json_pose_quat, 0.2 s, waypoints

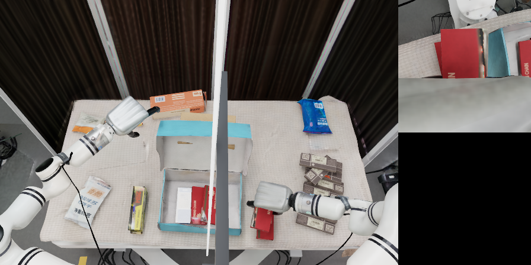R 295 -170 128, -22 12 -97, 26 96 6, 57, tips -20 83 129, -34 130 145, -31 76 88, -43 78 70, -59 76 60. L 500 203 310, 27 -41 -87, 58 -65 49, 86, tips 2 73 139, 15 144 149, 19 75 87, 34 77 76, 49 78 63. Camera -33 17 1200, 49 2 -87, 3 -100 -1
{"right": {"position": [0.295, -0.170, 0.128], "rotation": [0.120, -0.128, -0.984, -0.044], "gripper": 0.057, "thumb": [-0.020, 0.083, 0.129], "index": [-0.034, 0.130, 0.145], "middle": [-0.031, 0.076, 0.088], "ring": [-0.043, 0.078, 0.070], "little": [-0.059, 0.076, 0.060]}, "left": {"position": [0.500, 0.203, 0.310], "rotation": [0.247, 0.907, 0.337, 0.056], "gripper": 0.086, "thumb": [0.002, 0.073, 0.139], "index": [0.015, 0.144, 0.149], "middle": [0.019, 0.075, 0.087], "ring": [0.034, 0.077, 0.076], "little": [0.049, 0.078, 0.063]}}

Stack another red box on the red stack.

{"right": {"position": [0.292, -0.189, 0.102], "rotation": [0.124, -0.087, -0.988, -0.026], "gripper": 0.032, "index": [-0.034, 0.129, 0.145]}, "left": {"gripper": 0.090, "thumb": [0.002, 0.073, 0.138]}}
